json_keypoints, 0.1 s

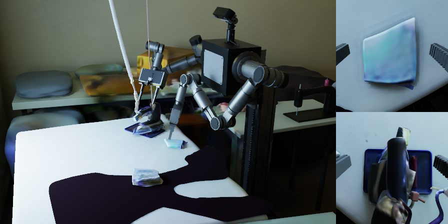R 372 -246 190, 39 26 -88, 56 -83 1, 92. L 305 -27 67, 17 -14 -98, -50 -87 3, 92. Camera 949 1673 850, -32 -88 -34, -94 34 0
{"right": {"points": [325.7, -277.1, 296.5, 341.1, -200.0, 190.0, 403.7, -292.7, 190.7]}, "left": {"points": [283.8, -11.0, 184.0, 277.2, -75.7, 68.8, 332.4, 21.1, 65.2]}}

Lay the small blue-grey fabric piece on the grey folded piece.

{"right": {"points": [324.2, -277.1, 294.5, 339.6, -200.0, 187.9, 402.1, -292.7, 188.6]}, "left": {"points": [282.4, -10.9, 178.5, 275.6, -75.9, 63.3, 330.9, 21.4, 59.6]}}
